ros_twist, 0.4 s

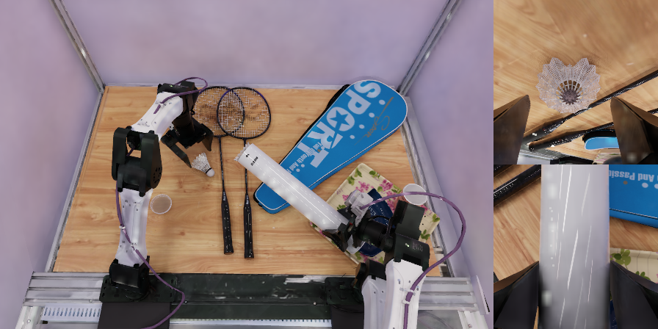R 154 -218 133, 55 74 -40, 80 -60 0, 64. L 411 177 55, -5 -3 -100, 73 -68 -2, 81. Camera -162 14 982, 50 0 -86, 1 -100 1

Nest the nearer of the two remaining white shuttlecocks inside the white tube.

right_twist: {linear: {x: 0.000, y: 0.000, z: 0.000}, angular: {x: 0.00, y: 0.00, z: 0.00}}
right_gripper: {position: 0.043}
left_twist: {linear: {x: -0.001, y: 0.000, z: -0.027}, angular: {x: 0.00, y: 0.00, z: 0.00}}
left_gripper: {position: 0.080}
